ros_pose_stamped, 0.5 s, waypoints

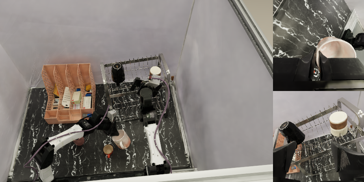R 399 -280 467, 99 -10 -6, -11 -93 -35, 89. L 251 -113 166, 12 -79 -61, -72 -49 50, 7. Camera -320 -183 1419, 57 -5 -82, -8 -100 0
right_pose: {position: {x: 0.3986, y: -0.2803, z: 0.4668}, orientation: {x: -0.710, y: 0.164, z: -0.679, w: 0.088}}
right_gripper: {position: 0.0886}
left_pose: {position: {x: 0.2506, y: -0.1130, z: 0.1660}, orientation: {x: 0.834, y: -0.327, z: 0.222, w: 0.385}}
left_gripper: {position: 0.0068}

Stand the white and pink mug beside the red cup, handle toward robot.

right_pose: {position: {x: 0.4436, y: -0.3239, z: 0.4417}, orientation: {x: -0.795, y: 0.166, z: -0.577, w: -0.079}}
left_pose: {position: {x: 0.2450, y: -0.1287, z: 0.1468}, orientation: {x: 0.794, y: -0.497, z: 0.260, w: 0.235}}
left_gripper: {position: 0.0000}
